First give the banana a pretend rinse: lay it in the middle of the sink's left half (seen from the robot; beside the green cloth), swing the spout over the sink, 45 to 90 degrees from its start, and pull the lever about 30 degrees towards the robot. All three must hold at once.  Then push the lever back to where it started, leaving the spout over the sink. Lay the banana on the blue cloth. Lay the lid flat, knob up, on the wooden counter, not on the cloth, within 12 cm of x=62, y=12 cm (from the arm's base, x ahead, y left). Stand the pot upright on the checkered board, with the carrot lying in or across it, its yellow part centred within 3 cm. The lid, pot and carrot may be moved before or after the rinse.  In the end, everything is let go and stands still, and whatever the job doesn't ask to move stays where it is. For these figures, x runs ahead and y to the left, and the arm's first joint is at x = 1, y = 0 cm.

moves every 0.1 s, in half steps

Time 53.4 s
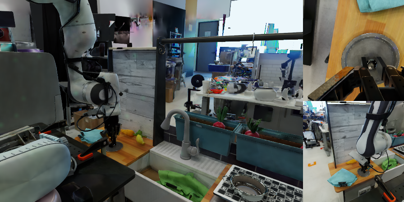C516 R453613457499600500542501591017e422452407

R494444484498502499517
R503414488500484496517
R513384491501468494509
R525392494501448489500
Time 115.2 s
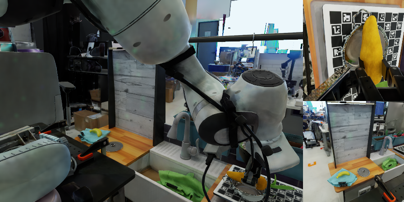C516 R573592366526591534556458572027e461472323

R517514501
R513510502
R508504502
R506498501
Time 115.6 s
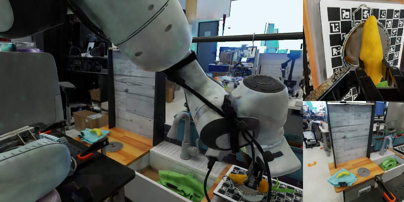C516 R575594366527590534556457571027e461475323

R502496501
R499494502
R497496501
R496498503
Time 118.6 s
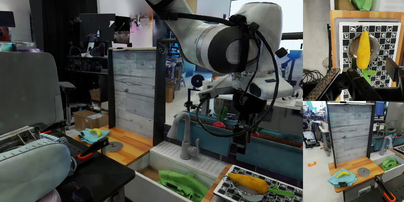C516 R563564368509599513559484579048e455446331

R499500493490506502500
R503510488496504500500
R506510492
R508504502
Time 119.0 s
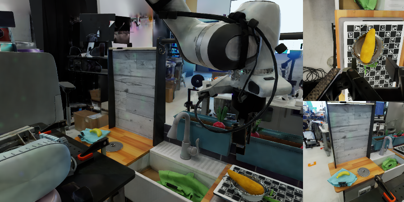C516 R562565366508599511560487579048e455445333

R508502506
R509502509
R510500507
R509500504
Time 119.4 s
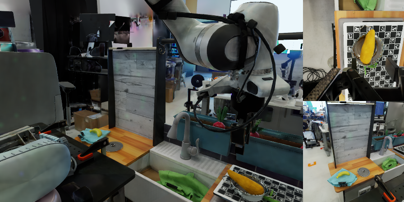C516 R562565367508599510561487578048e455445333

R511498501
R510500498
R507500499
R504502500
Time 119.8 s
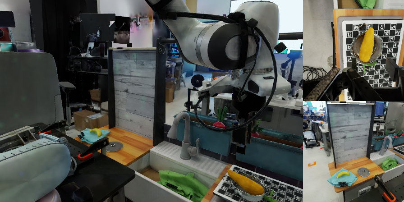C516 R563565367509599510561487578048e455445334

R504502502
R501504503
R501504503
R501504503
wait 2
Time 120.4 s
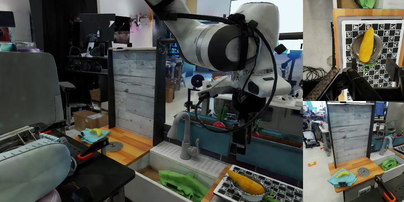C516 R563565367509599510561486578048e455446334

hold
hold
hold
hold
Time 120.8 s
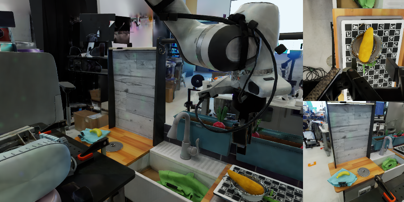C516 R563565367509599510561486578048e455446334

hold
hold
hold
hold
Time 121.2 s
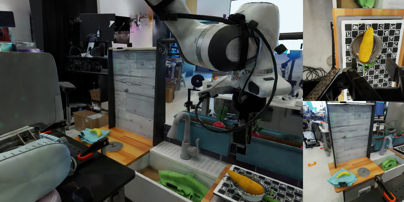C516 R563565367509599510561486578048e455446334

hold
hold
hold
hold
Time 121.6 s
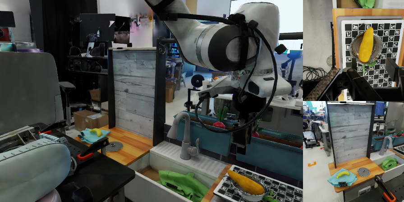C516 R563565367509599510561486578048e455446334

done
